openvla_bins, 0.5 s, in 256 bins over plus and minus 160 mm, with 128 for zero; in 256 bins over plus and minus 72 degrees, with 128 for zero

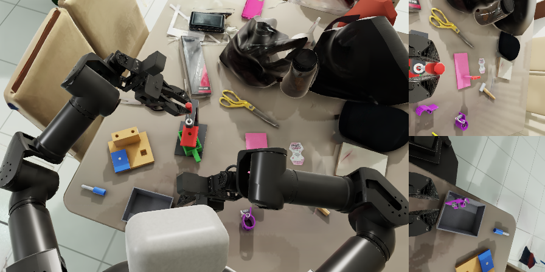R -68 206 998, -59 38 71, -5 -90 43, 14. L -48 -83 1027, 75 37 55, -14 90 -42, 19. Camera 1164, 1 -42 -91

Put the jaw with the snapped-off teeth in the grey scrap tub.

134 125 126 128 126 124 36 128 128 128 128 128 128 0
